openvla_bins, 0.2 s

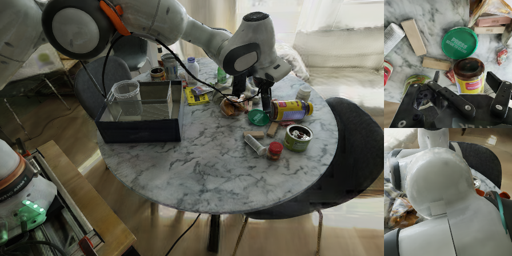R 293 -90 781, 36 60 71, 21 -80 57, 88. Camera 574, -6 -73 -68

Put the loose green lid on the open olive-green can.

131 138 145 125 126 120 255
